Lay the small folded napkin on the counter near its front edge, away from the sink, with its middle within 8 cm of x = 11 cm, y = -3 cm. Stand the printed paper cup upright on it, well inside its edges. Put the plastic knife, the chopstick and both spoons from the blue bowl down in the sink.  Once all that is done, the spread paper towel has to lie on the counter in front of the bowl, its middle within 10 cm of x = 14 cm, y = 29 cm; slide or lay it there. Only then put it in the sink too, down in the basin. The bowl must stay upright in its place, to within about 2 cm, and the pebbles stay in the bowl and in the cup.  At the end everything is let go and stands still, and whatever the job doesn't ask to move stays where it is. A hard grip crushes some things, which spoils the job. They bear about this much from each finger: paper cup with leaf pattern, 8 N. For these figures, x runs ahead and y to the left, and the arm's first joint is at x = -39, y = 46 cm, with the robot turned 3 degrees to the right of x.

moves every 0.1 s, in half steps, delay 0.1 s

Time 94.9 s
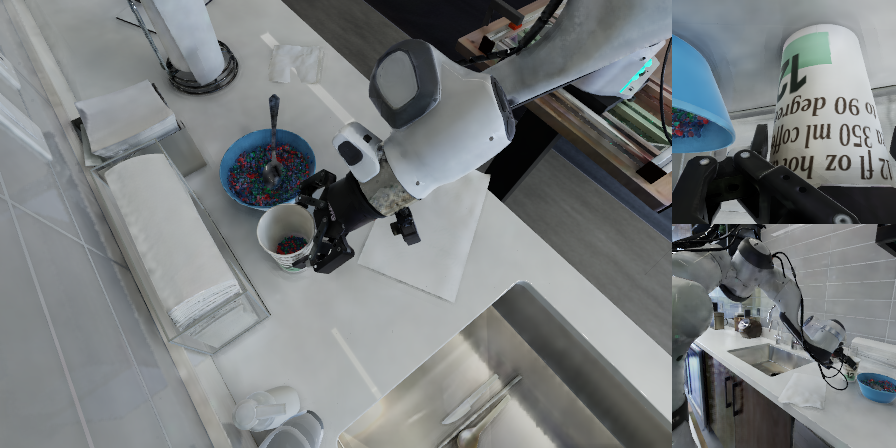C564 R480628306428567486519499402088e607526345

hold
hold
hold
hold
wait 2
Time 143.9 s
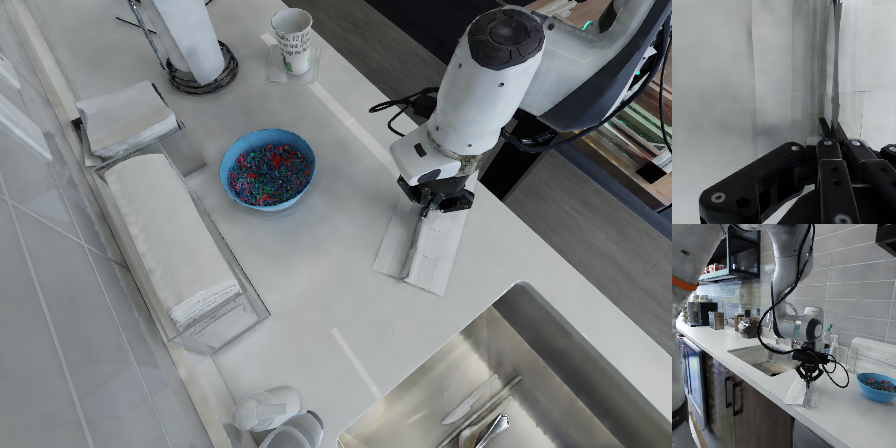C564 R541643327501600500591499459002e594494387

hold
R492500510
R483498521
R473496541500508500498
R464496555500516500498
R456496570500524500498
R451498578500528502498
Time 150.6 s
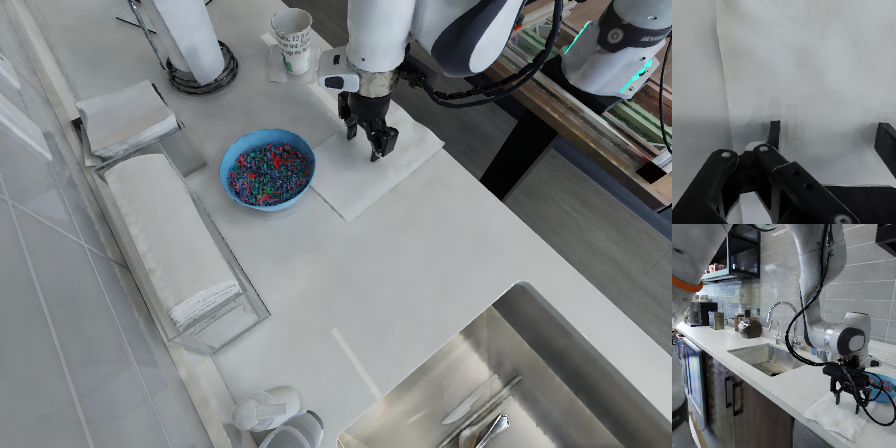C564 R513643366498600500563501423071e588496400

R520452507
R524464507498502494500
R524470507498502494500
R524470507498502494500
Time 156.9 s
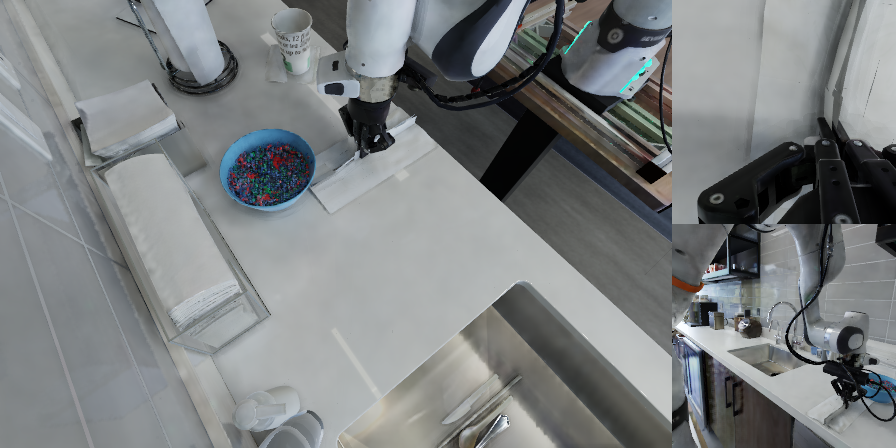C564 R513645363499600500567501426003e588496398

R518492511
R518486511
R518486511
R518486511
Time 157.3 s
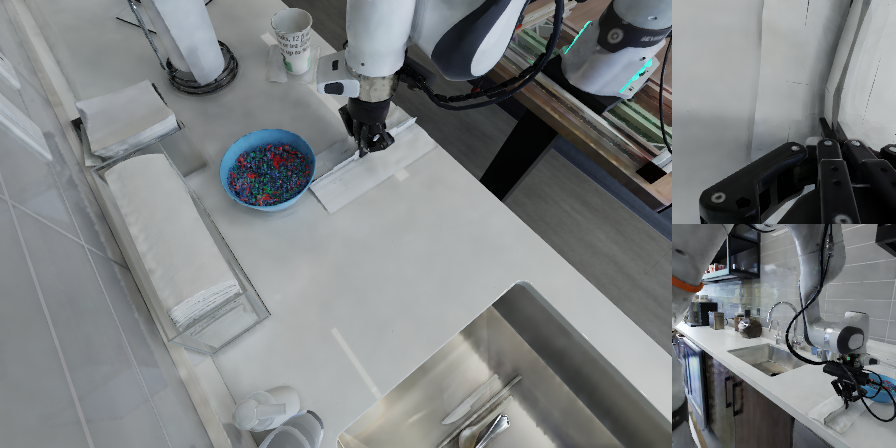C564 R513645363499600500567501426002e588496399

R518486511
R518486511
R518486509
R518486505
R516486501
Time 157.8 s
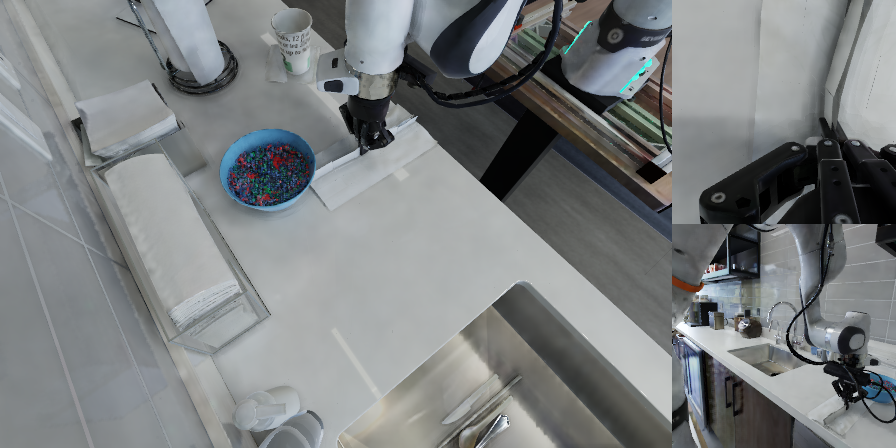C564 R514645365500600501566501425002e588496399

R510486494
R504490494
R500494494
hold
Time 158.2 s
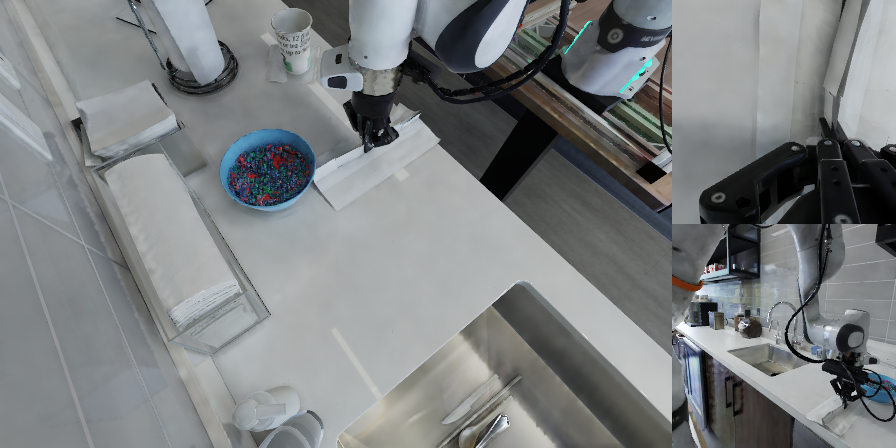C564 R516643365501600500566500425002e589495400

hold
hold
hold
hold
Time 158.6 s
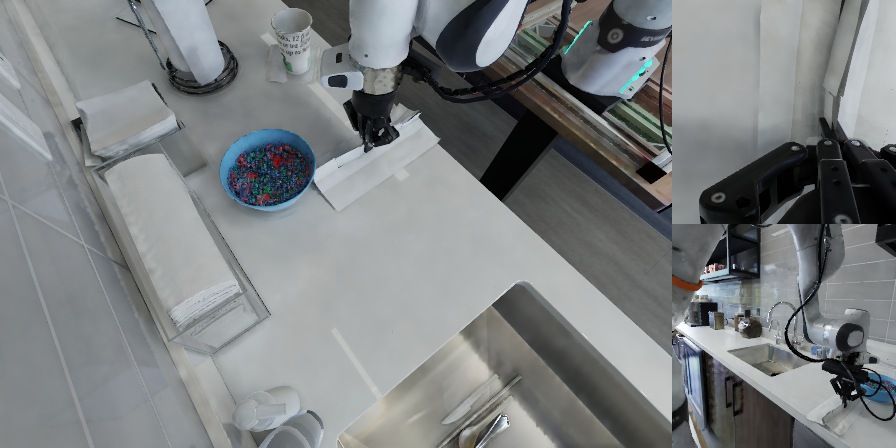C564 R516643365501600500566500425002e590494400

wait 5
R510490488
R523478475
R544458449
R562436430
R567426422
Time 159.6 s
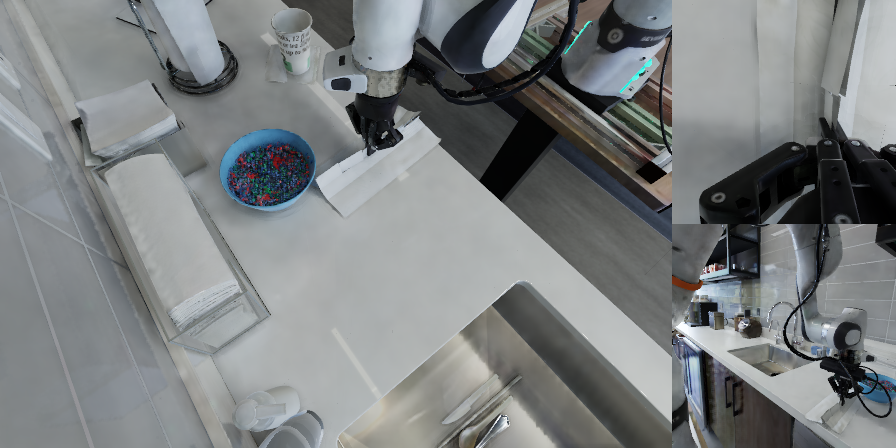C564 R519640359501600499567498426002e592492399

R563424424
R556430430504506502498
R544448451504506502498
R540454451502506500498
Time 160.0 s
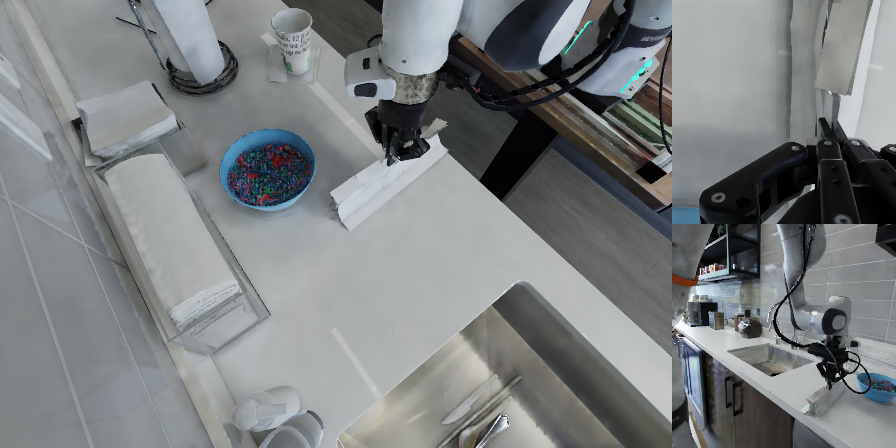C564 R526632348501600499568499427002e598488396

R538454445
R538450435
R532456447
R530454441
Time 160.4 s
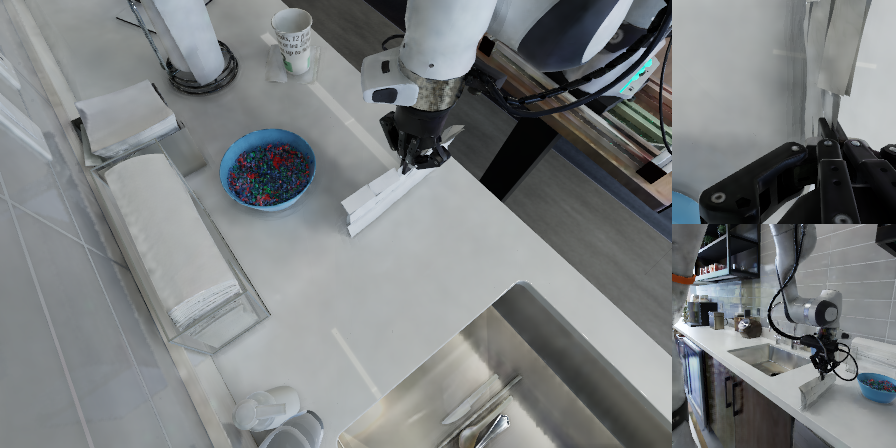C564 R531626339501600499568498426002e602486394

R530452435
R531450427
R524458439
R526460435
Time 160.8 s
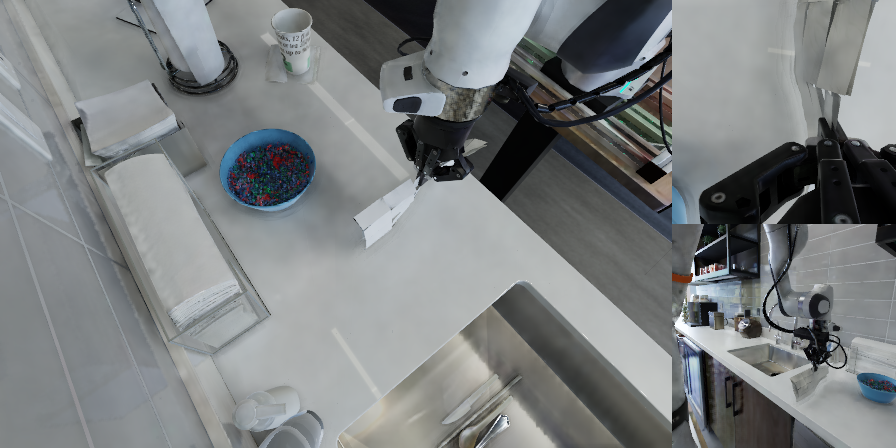C564 R536621329501600499568498426002e606484392

R526462431502506502498
R531462421502506502498
R524468437
R524472433
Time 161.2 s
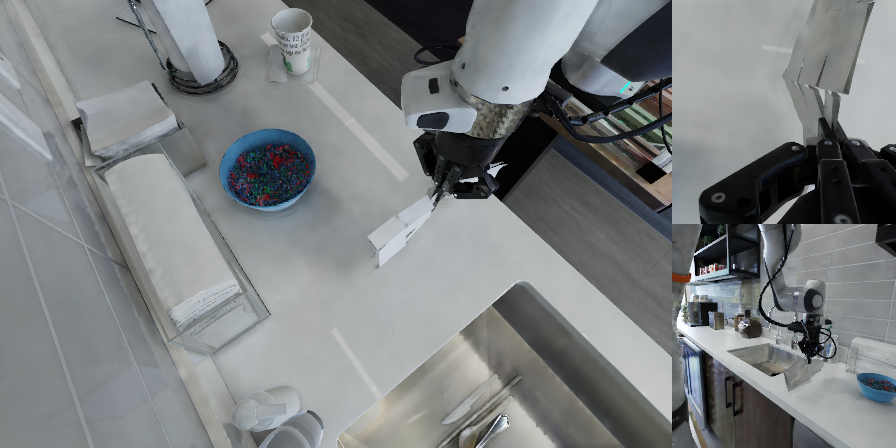C564 R541616319501600499568498426002e608484390

R525476429
R527478419502504504498
R520486431
R519494427
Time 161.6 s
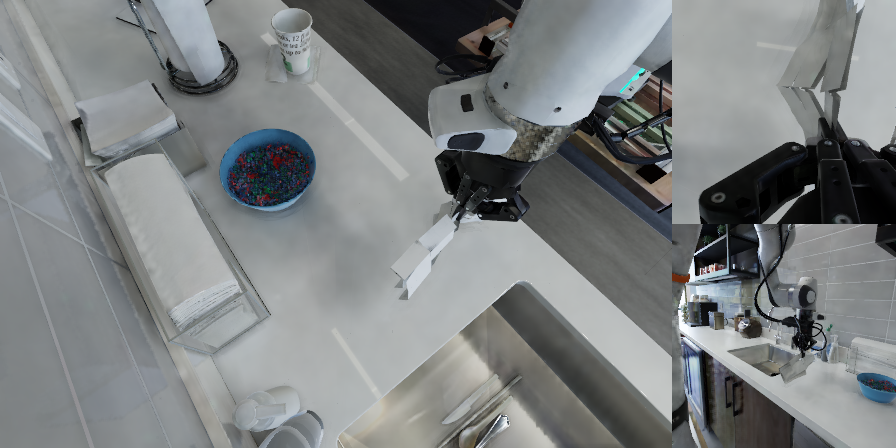C564 R546613309501600498567498426002e610484387

R517502423502504504498
R517504413502504504498
R511506428502504506498
R513508424502504506498
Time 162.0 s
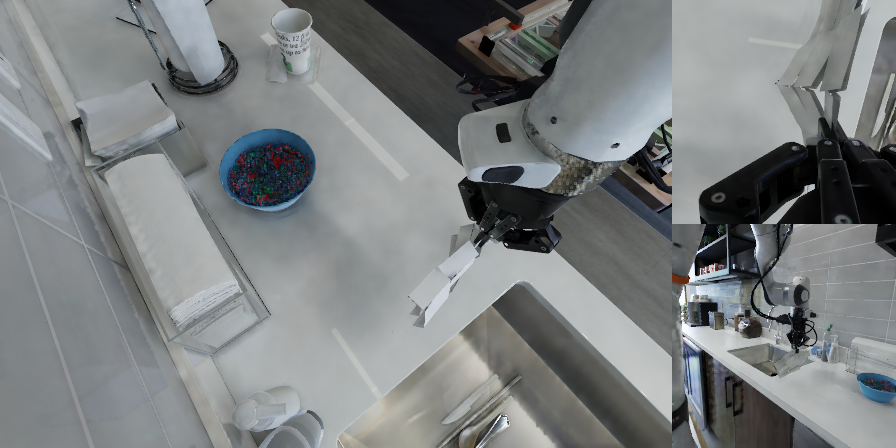C564 R552612296501600497567497426002e610485383

R513508422502504506498
R515508412502504506498
R511508426504504506498
R511508422504504506498
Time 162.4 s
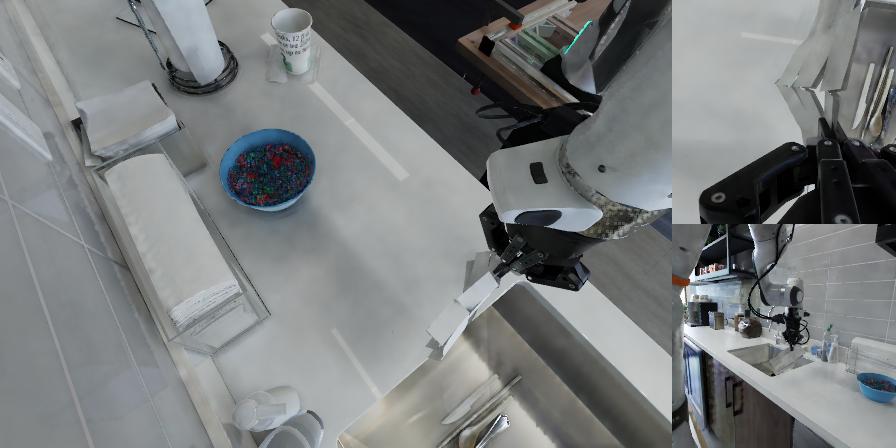C564 R556612287500600496567497426002e609488379

R511508418502504506498
R513508408502504508498
R509508424502504506498
R509510422504504508498
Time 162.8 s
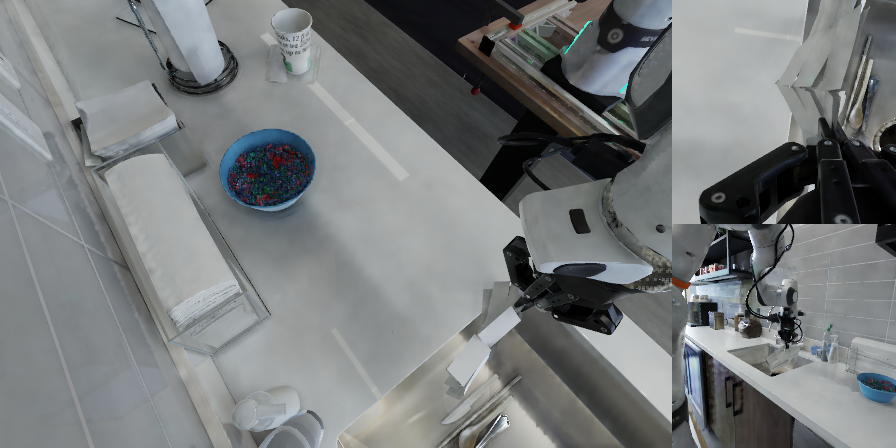C564 R561612274499600495567497426002e608492373

R509510418504504508498
R511510408502504508498
R507510424502504508498
R505518422502504508498
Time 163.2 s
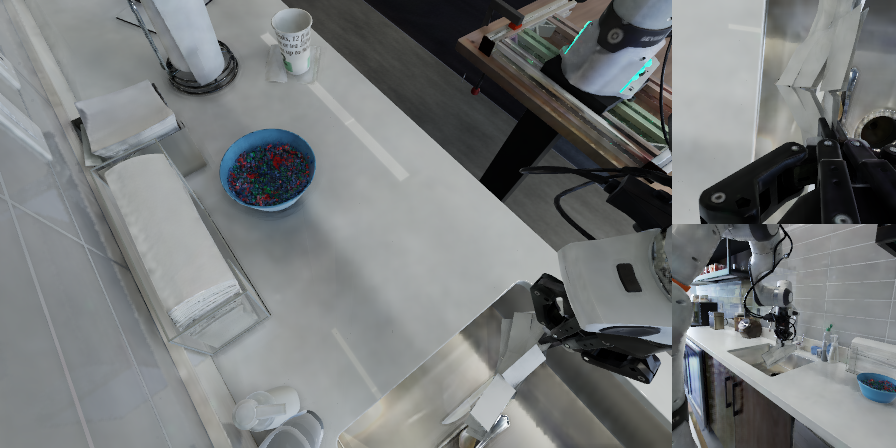C564 R565612264499600495567497426002e608496368

R505526420502504510498
R505532412502504510498
R501530428502506510498
R500546432502506510498
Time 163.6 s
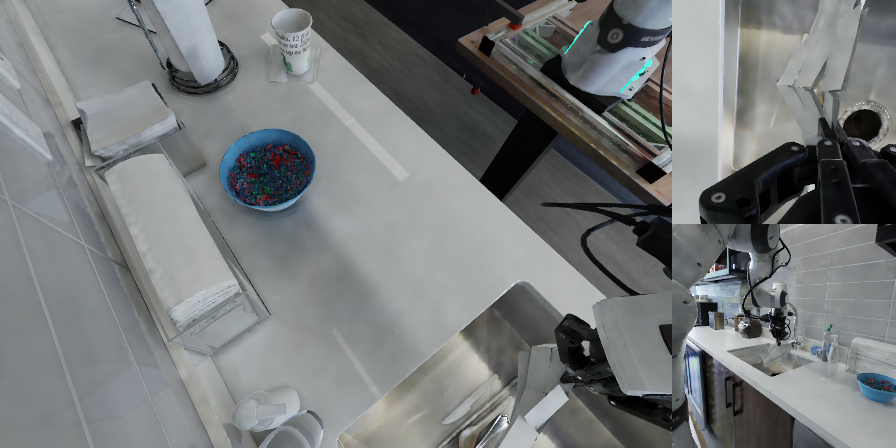C564 R570615252498600493567496426002e607502361

R496560436504506510498
R496572434504504510498
R494560444502504508498
R490570454502504508498
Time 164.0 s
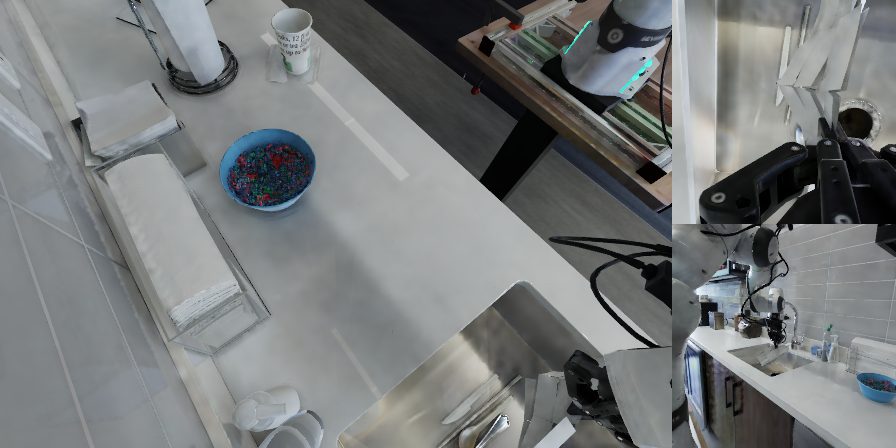C564 R573622246498600494567497426002e607509355

R485580463502504510498
R483592467502504510498
R483576469500504510498
R481582471498504510498
